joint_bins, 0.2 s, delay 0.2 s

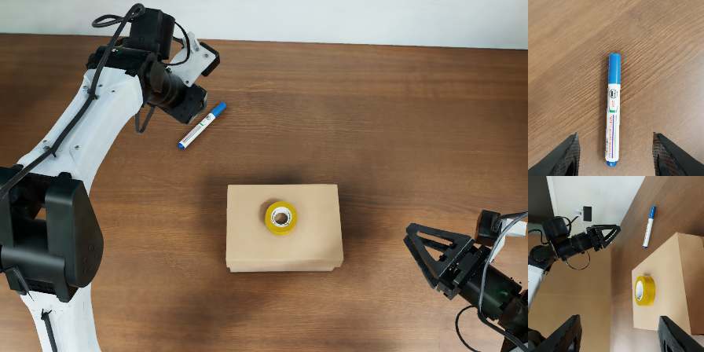R joints -38 54 31 -37 -77 20, 235 -217 212, 67 71 -20, -1 -26 -97, 48. L joints -9 123 106 -47 11 25, 510 140 125, 39 -25 -88, -58 -82 -2, 44. Camera 58 6 811, 40 -1 -91, 3 -100 2

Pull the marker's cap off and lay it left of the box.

128 128 128 128 128 128 123 128 129 126 131 128 129 113
